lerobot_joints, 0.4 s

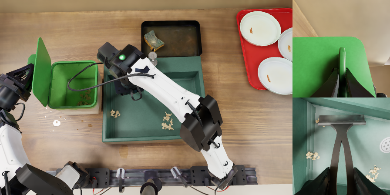R joints 47 125 119 -81 4 35, 305 60 147, 7 -1 -100, 20 -98 2, 32. L joints 46 75 45 6 72 -56, 329 360 285, 88 -46 -11, 2 -20 98, 9. Camera 30 4 900, 31 1 -95, -2 -100 -1
{"right_j1.pos": 46.6, "right_j2.pos": 125.5, "right_j3.pos": 118.8, "right_j4.pos": -81.0, "right_j5.pos": 3.6, "right_j6.pos": 35.5, "right_grip.pos": 34, "left_j1.pos": 46.1, "left_j2.pos": 74.8, "left_j3.pos": 45.0, "left_j4.pos": 5.7, "left_j5.pos": 72.3, "left_j6.pos": -55.6, "left_grip.pos": 10}

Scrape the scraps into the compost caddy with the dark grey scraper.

{"right_j1.pos": 44.5, "right_j2.pos": 104.5, "right_j3.pos": 92.8, "right_j4.pos": -70.7, "right_j5.pos": 0.4, "right_j6.pos": 5.3, "right_grip.pos": 0, "left_j1.pos": 46.1, "left_j2.pos": 74.8, "left_j3.pos": 45.0, "left_j4.pos": 5.7, "left_j5.pos": 72.3, "left_j6.pos": -55.6, "left_grip.pos": 0}
